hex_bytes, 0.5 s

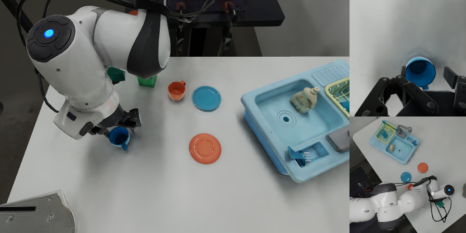R -157 514 215, 2 100 2, 98 -2 18, 72. Camera 558, 0 89 46, 100 0 0

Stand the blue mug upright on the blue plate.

7FE7FA8058038047F4640
